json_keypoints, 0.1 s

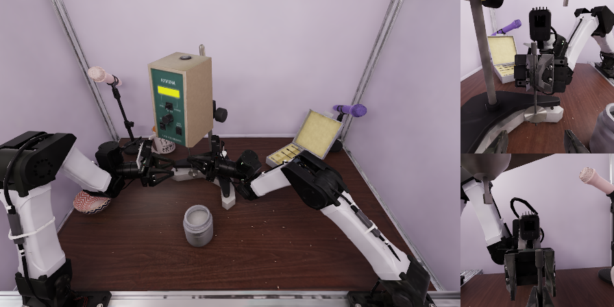R 365 124 184, 1 95 32, 100 0 -3, 3. L 354 192 154, 11 -99 -1, -99 -11 3, 50. Camera -166 -3 641, 77 0 -63, 0 -100 0
{"right": {"points": [363.4, 10.7, 145.0, 353.6, 124.3, 184.2, 376.5, 124.2, 183.5]}, "left": {"points": [341.2, 311.1, 155.3, 319.8, 188.0, 154.9, 389.1, 195.7, 152.9]}}

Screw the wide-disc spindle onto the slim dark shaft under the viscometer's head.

{"right": {"points": [363.4, 10.7, 145.0, 355.0, 124.2, 184.2, 375.0, 124.2, 183.5]}, "left": {"points": [342.0, 306.3, 151.7, 321.1, 183.2, 152.4, 389.8, 191.0, 150.3]}}
